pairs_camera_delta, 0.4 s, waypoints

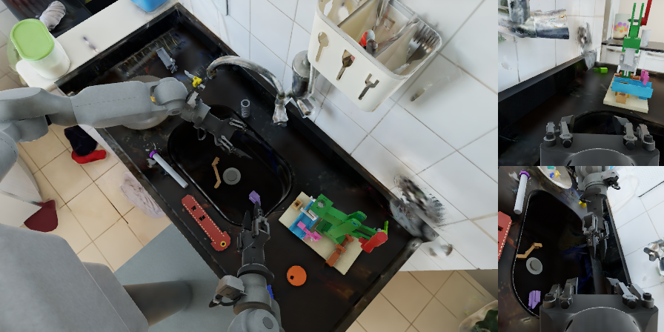R 9 112 771, -1 -66 75, 54 -64 -55, 43. L 14 -51 907, 85 50 16, -42 83 -37, 60. Camera 1080, 0 -34 -94

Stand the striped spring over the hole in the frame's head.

R: position x=+0 y=+0 z=+0 grip=+1 | L: position x=-88 y=-107 z=+71 rotation rx=+7.2 ry=-21.5 rz=-8.4 grip=+1
